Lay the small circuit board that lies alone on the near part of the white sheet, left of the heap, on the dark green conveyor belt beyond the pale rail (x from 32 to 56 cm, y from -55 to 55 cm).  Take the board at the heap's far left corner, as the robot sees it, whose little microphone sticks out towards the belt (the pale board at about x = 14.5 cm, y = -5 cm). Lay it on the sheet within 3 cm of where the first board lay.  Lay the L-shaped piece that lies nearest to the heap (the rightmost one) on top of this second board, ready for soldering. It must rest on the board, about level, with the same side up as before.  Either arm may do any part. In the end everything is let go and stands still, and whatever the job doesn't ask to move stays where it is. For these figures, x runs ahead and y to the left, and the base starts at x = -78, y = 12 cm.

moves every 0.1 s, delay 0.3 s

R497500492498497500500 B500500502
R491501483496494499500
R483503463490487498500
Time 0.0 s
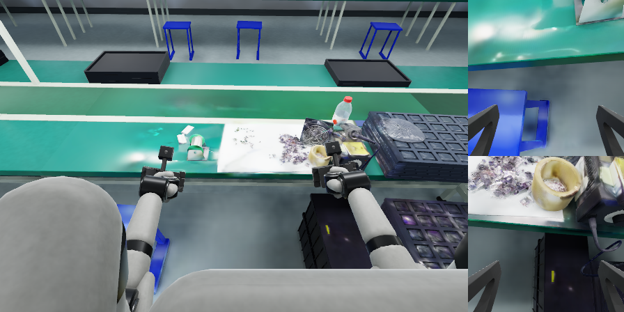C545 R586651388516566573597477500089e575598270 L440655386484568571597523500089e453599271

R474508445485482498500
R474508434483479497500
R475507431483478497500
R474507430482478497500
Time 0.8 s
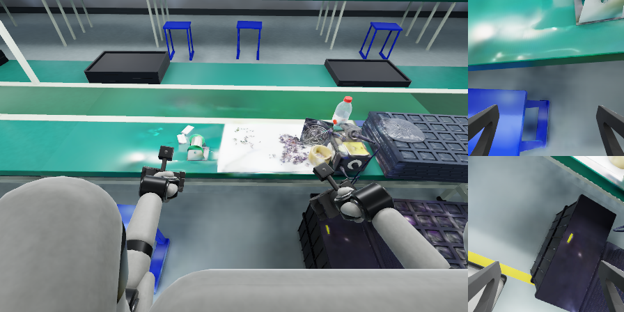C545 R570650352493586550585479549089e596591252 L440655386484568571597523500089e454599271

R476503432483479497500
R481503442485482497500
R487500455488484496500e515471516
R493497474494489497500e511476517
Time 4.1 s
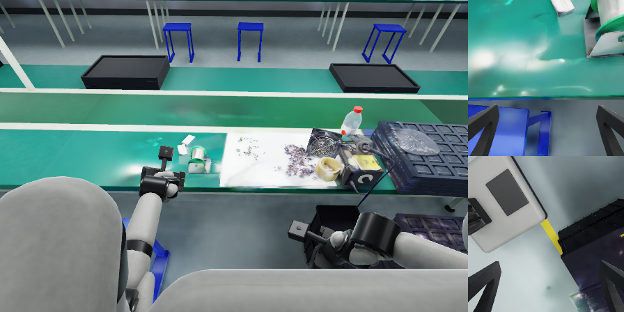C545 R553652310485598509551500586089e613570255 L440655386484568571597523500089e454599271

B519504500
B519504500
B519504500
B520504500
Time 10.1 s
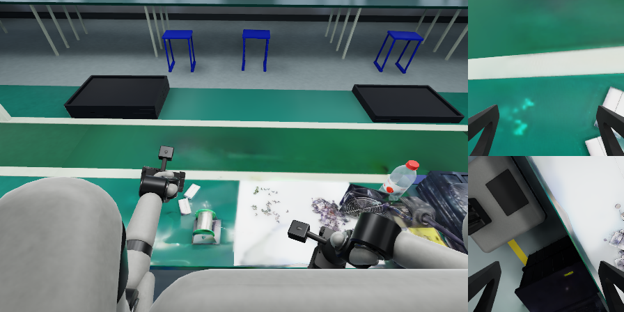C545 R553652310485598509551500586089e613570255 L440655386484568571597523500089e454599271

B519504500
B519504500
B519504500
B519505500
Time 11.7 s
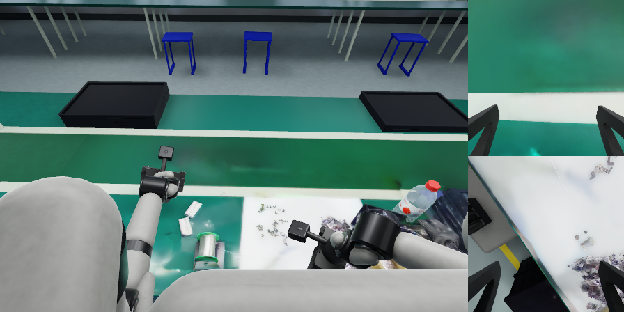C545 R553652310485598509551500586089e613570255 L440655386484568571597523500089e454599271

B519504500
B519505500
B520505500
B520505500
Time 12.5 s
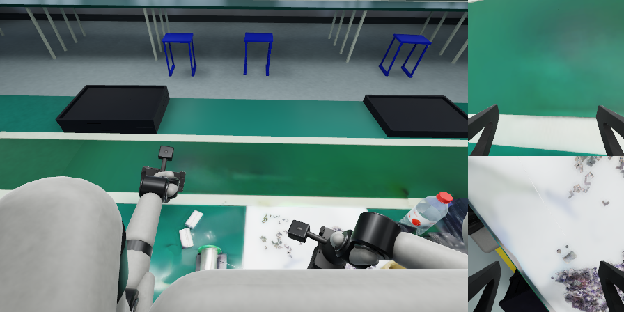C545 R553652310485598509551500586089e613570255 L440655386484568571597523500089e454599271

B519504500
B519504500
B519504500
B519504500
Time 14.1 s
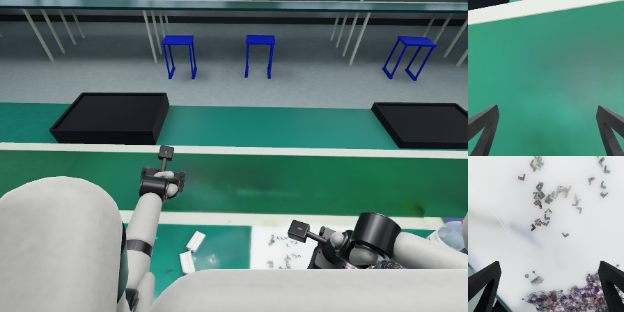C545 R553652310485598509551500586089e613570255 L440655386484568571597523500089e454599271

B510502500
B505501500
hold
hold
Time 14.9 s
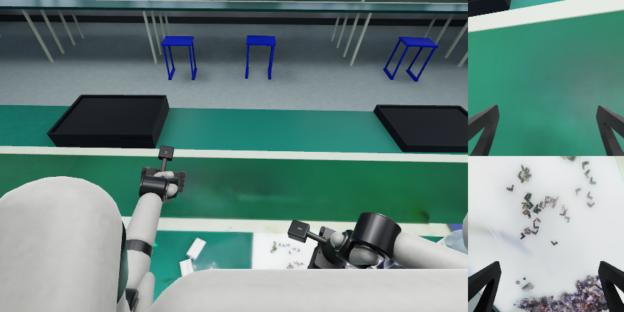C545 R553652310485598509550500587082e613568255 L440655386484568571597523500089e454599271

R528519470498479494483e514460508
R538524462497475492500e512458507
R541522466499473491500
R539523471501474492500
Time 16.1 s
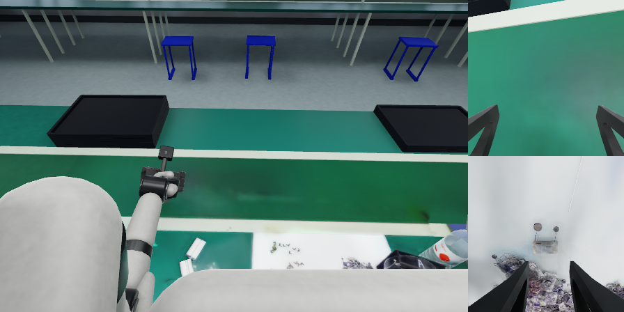C545 R574676287501600501480499598036e617557255 L440655386484568571597523500089e454599271

R498501500
R498500500
hold
hold
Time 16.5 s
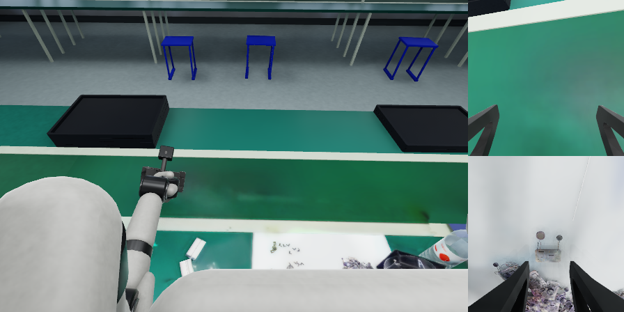C545 R574677286500600500480500598036e617558254 L440655386484568571597523500089e454599271

hold
R500504500
R500508500
R499508499
R499505500
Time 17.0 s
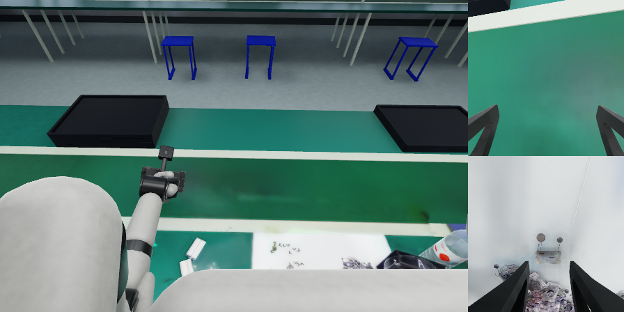C545 R574677286500600500480500598036e616559254 L440655386484568571597523500089e454599271

R499502501
R500502501
R500501500501500501495
R500501500501500501495
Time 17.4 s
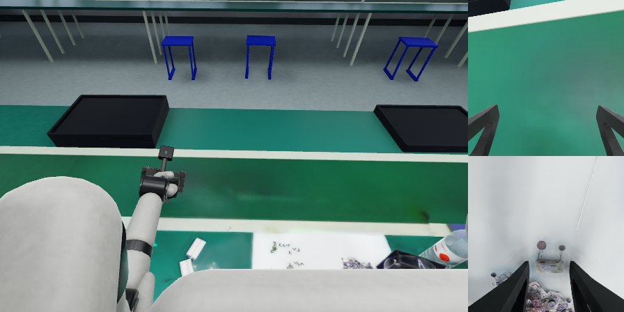C545 R574679286500600500480500598036e616560254 L440655386484568571597523500089e454599271

R500500499500501500494
R501500500500501500494
R500500500500501500494
R501500500501500500494
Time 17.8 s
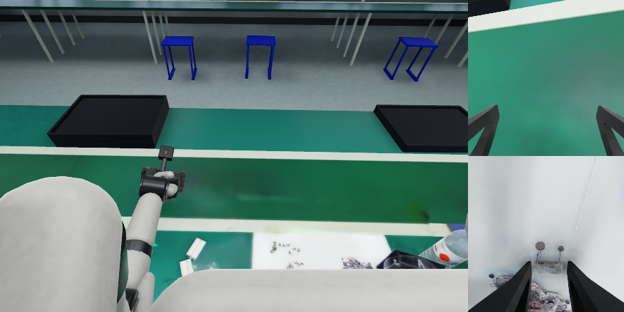C545 R574680286500600500479500598030e616561254 L440655386484568571597523500089e454599271

R501500500501500500494
R501500500500500500494
hold
hold
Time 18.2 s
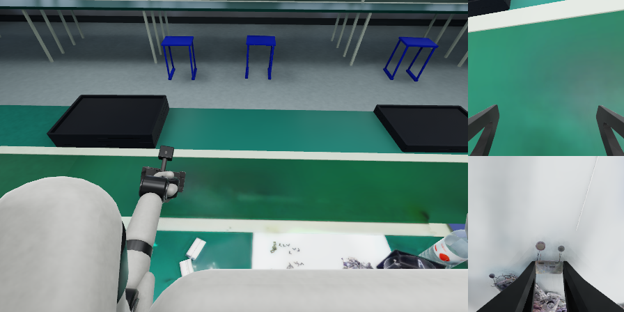C545 R574680286500600500479500598022e616561254 L440655386484568571597523500089e454599271

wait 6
R501493501501504500495
R500485501501507501507
R499470513502516503500
R500462524503523503500
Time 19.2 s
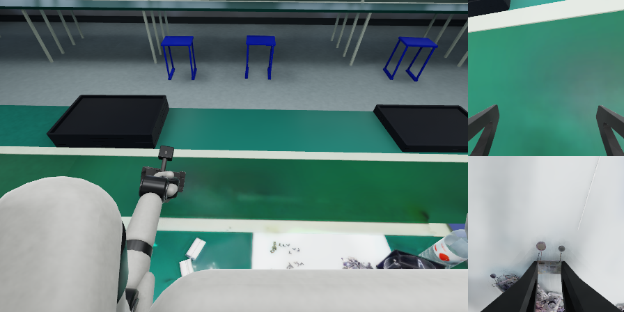C545 R574679286500600500481500598021e616559254 L440655386484568571597523500089e454599271

R499472548504526503500
R496487562504525504500
R491496567504525504500
R487498565504525505500
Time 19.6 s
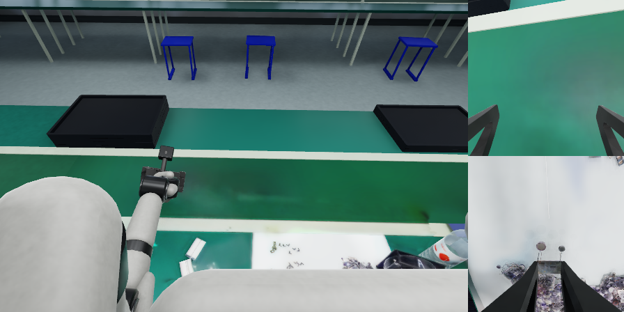C545 R572668298495600504514497599021e616559256 L440655386484568571597523500089e454599271

R485499564503525506500
R486498565503525505500
R485497565503524505500
R483497566503524506500
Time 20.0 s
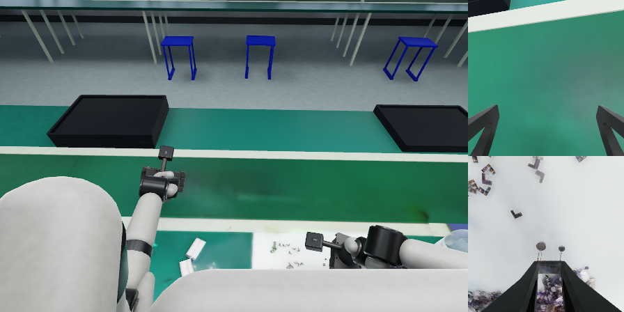C545 R570668320492599510544494590021e611568261 L440655386484568571597523500089e454599271

R484497566503525506500
R483497567504525506500
R483500564504523506500
R483502562503522506500
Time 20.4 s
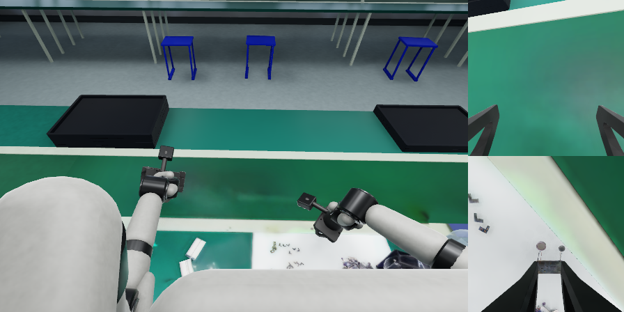C545 R567668349491598518576495565021e595583272 L440655386484568571597523500089e454599271

R487513544503520505500
R489520530504518504500
R491520512502512502500
R494516502500506501500
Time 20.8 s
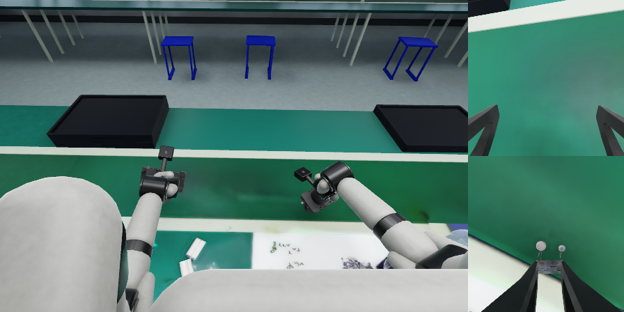C545 R564672370491596525592499538021e579589283 L440655386484568571597523500089e454599271

R498507504
R502505504
R503501504
R501497505
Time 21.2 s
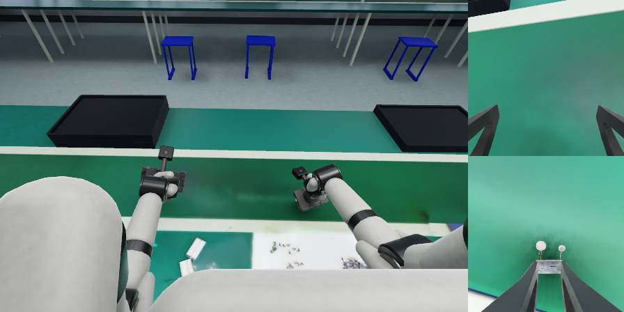C545 R562679370490596525595502530021e571590287 L440655386484568571597523500089e453599271

R500500500500500500500 B500500500
R500500500
R500497502
R500498502
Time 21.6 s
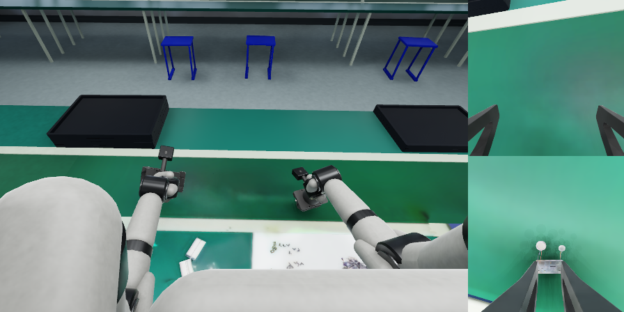C545 R562680370491596526595501530021e570590287 L440655386484568571597523500089e453599271

R500497502
R500497502
R500497502
R500498502
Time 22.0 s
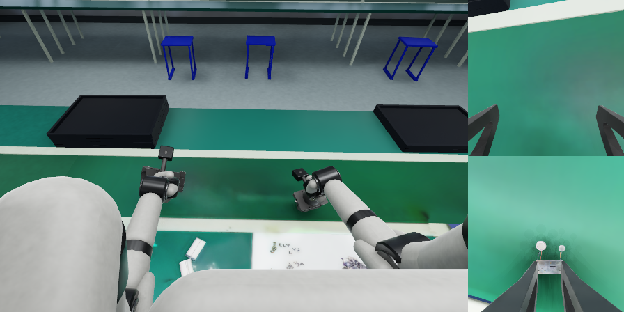C545 R562680370491596525595501530021e570590287 L440655386484568571597523500089e453599271

R501498502
R500498502
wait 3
R500500499501500500514
R500500499501500500510
R501500500500500500506
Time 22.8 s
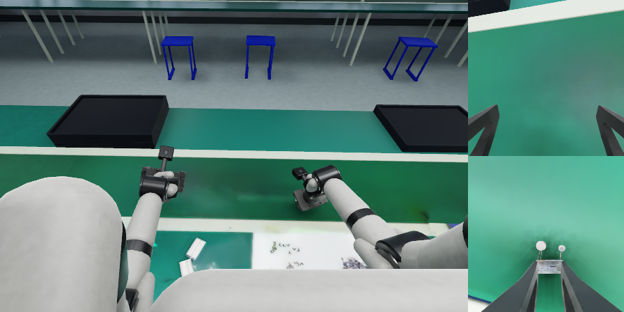C545 R562679371491596526595501530022e570590287 L440655386484568571597523500089e453599271

R501501499
hold
hold
R501492498500495499500
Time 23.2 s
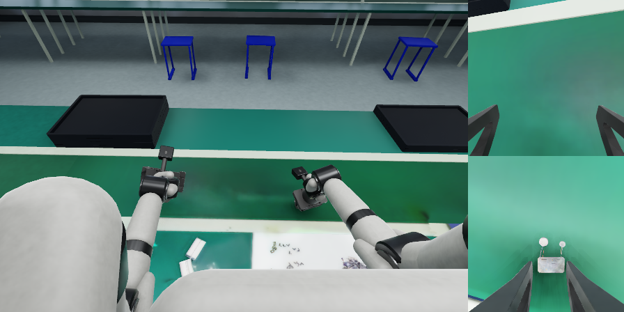C545 R562680371490596526595501530031e570590287 L440655386484568571597523500089e453599271

R500484497499490498500
R504476488497480497500
R508470480495473496500
R522476471495471495500
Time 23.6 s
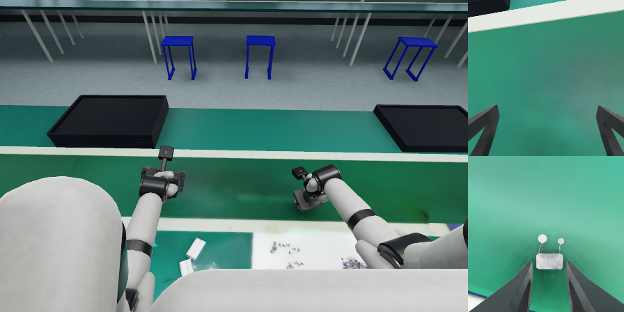C545 R562676371490596525593500536031e575588286 L440655386484568571597523500089e453599271

R532486464495471494500
R534495456495470494500
R534499452494469494500
R534497454495469494500
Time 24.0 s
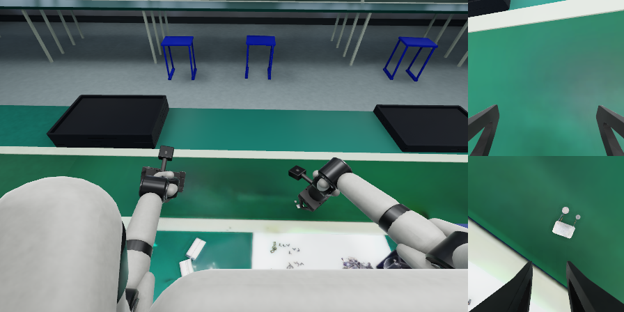C545 R566667358486598513568500574031e593578281 L440655386484568571597523500089e454599271

R534494458496469493500
R533494458496469494500
R531496455495469494500
R531497456495471494500
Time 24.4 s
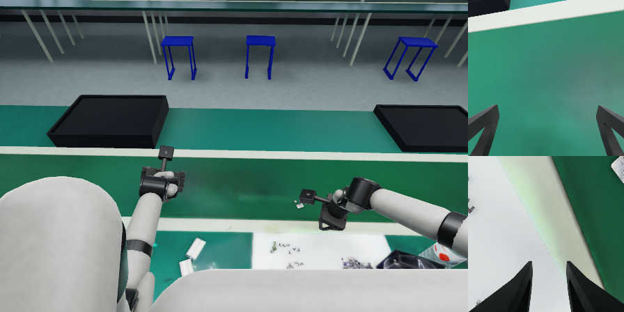C545 R575667342490599502535501594031e606566275 L440655386484568571597523500089e454599271

R529498458495473495500
R521507472495475495500
R514516484495476495500
R503518495497485498500
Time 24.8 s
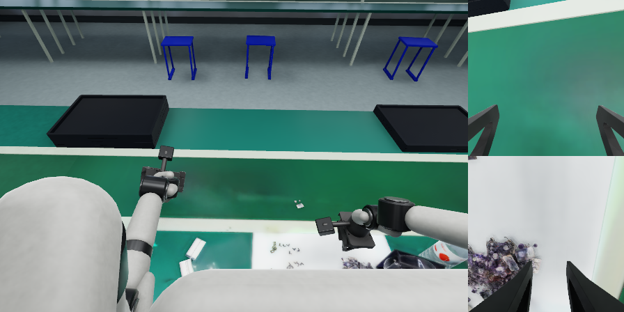C545 R586667323499600493489507599031e613556271 L440655386484568571597523500089e454599271

R496516497498493500500
R496513498
R498513496
R498507499
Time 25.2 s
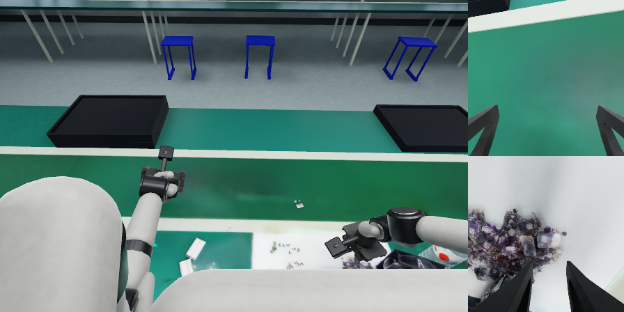C545 R589672321504599490473510596031e613555270 L440655386484568571597523500089e454599271

R499503501
hold
hold
hold
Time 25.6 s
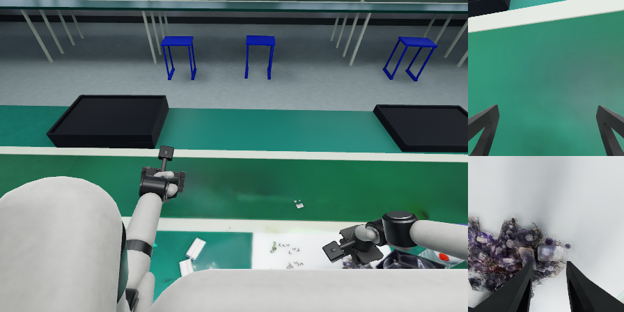C545 R589675320504599489472511595031e612558271 L440655386484568571597523500089e454599271

hold
R498505499
R497509498
R497509497
R497507498
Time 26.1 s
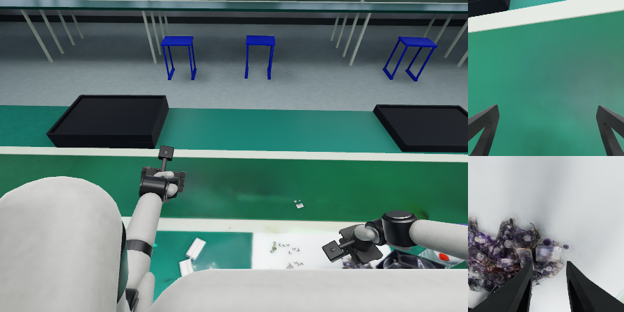C545 R589676321504599490472511595031e612559271 L440655386484568571597523500089e454599271

R500504501
R500504501
R499503499501500500495
R500503499501500500495
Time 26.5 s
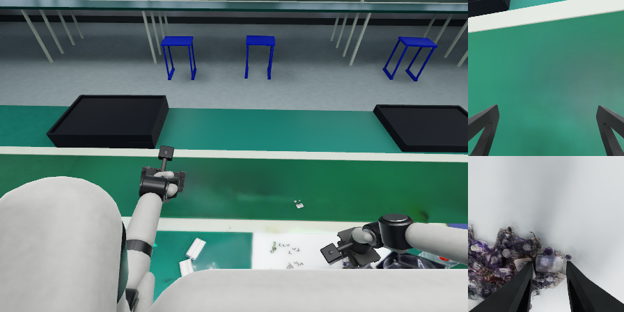C545 R588678320504599489472512595031e611561271 L440655386484568571597523500089e454599271

R500502497500500500494
R500501499500500500494
R501501499500500500494
hold
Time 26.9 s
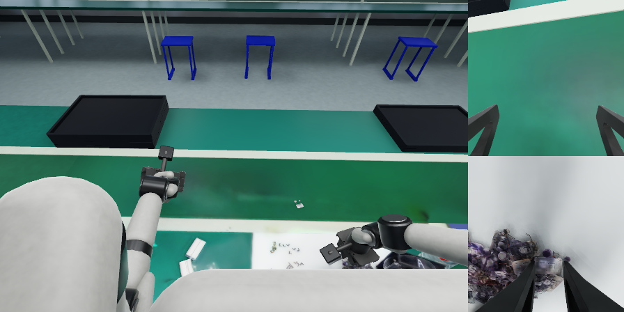C545 R588679320503599490471511595023e611561271 L440655386484568571597523500089e454599271

hold
hold
hold
hold
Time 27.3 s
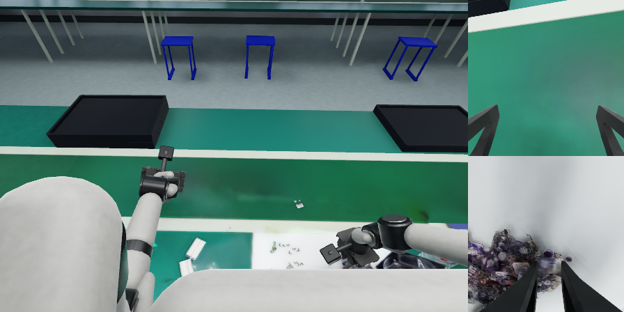C545 R588679320503599490471511595021e611561271 L440655386484568571597523500089e454599271

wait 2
R500495500500500500495
R500490499500500500507
R498478500500501501500
R497468499501502502500
R491470482502504504500
R486478461502505506500
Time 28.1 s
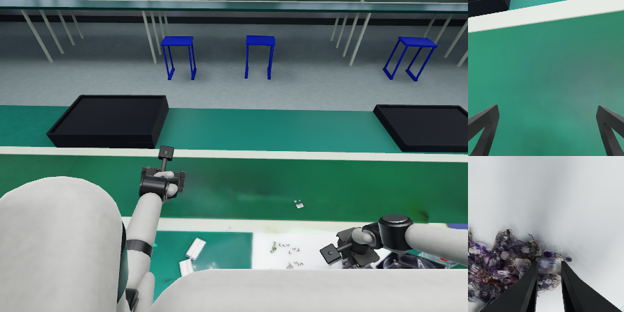C545 R587676319503599490471510595021e612558270 L440655386484568571597523500089e454599271

R480492441501505507500
R480499436500505506500
R480502441500505506500
R481503446501504506500
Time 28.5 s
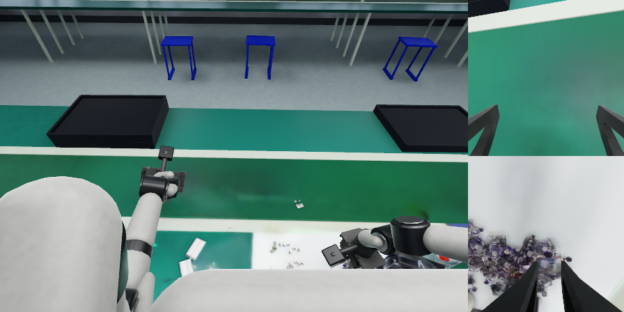C545 R579668305493600495476503597021e617549264 L440655386484568571597523500089e454599271

R488513464501504505500
R494523479500504504500
R498520495501503503500
R495512501501501503500
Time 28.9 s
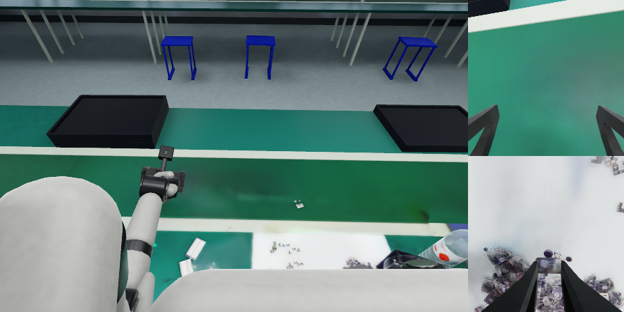C545 R573672287486599497481500598021e618549260 L440655386484568571597523500089e454599271

R495507501
R497507502
R497505502
R496505502
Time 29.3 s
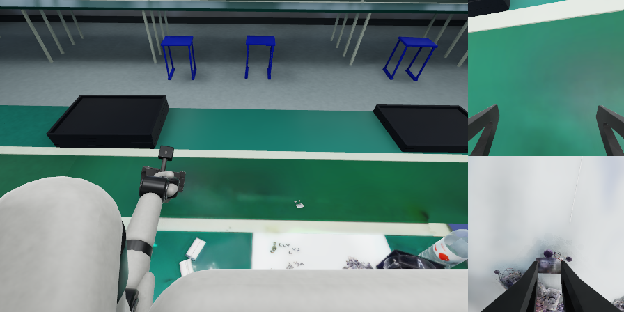C545 R573677286484599498483499598021e617553259 L440655386484568571597523500089e454599271

R496502502
R497500502
R497499502
R497499502
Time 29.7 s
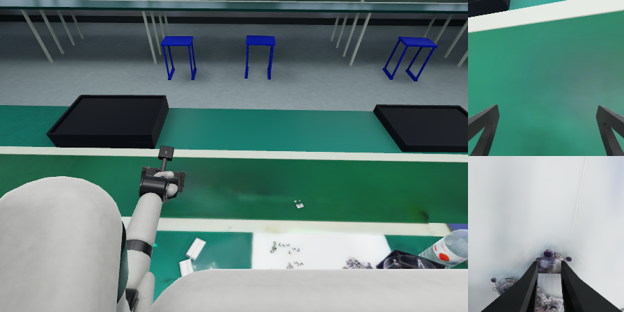C545 R573679286484599498483499599021e616555259 L440655386484568571597523500089e454599271

R497499502
R497499502
R498498502
R498499502
R497499502
R497498502
R498499503
R497499502
R497499502
R497499502500500501514
R498499502500500501511
R497499501500500501507
hold
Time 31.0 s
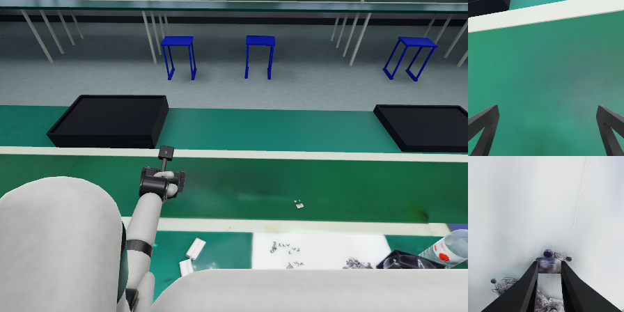C545 R573679286484599498483499599024e616555259 L440655386484568571597523500089e454599271

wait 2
R499490501500501499500
R500481501500502498500
R493472516501504495495
R490469530500506491495
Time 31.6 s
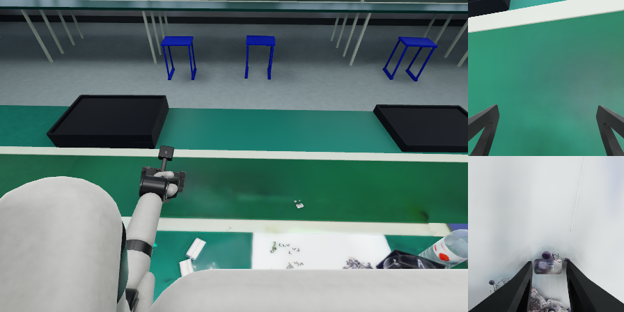C545 R571677287483599499483498599031e617554259 L440655386484568571597523500089e454599271

R476477548501506492494
R465489556501505494500
R470506544501504495500
R480516532502504495500
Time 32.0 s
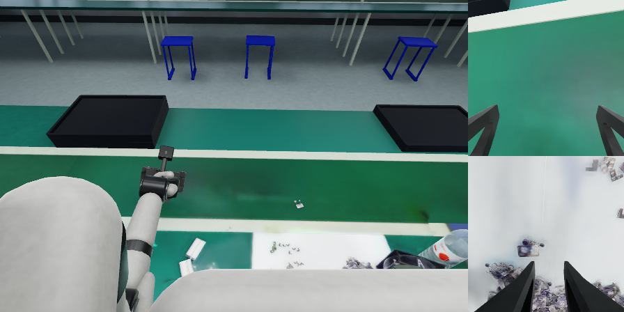C545 R566668299494600499491500600024e614556263 L440655386484568571597523500089e454599271

R493519514501503496500
R498517503
R500514498
R501512500
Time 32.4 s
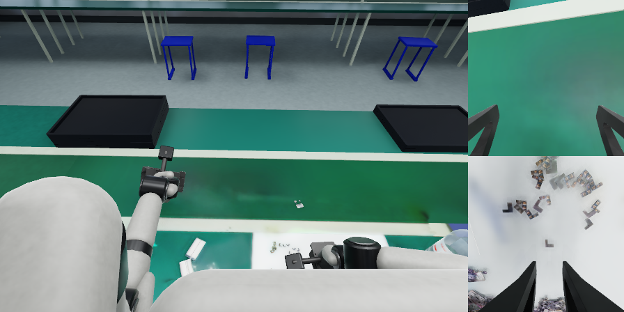C545 R559674310500600502496498600023e609566268 L440655386484568571597523500089e454599271

R499506501
R499502501
hold
hold
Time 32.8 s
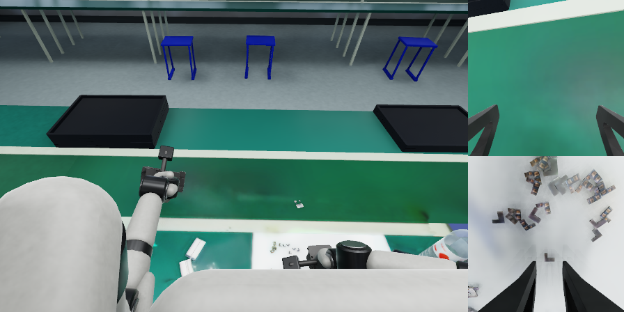C545 R559678309500600500496500600023e607569268 L440655386484568571597523500089e454599271

hold
R501499502
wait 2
R501502501
R501505501
R500505500
R498503499
R498502499
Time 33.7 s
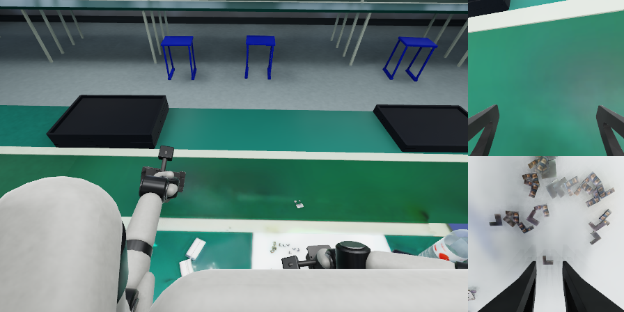C545 R560679310500600501496499600023e607570268 L440655386484568571597523500089e454599271

hold
R500501500500500500495
R500501500500500500495
R500500500500500500494
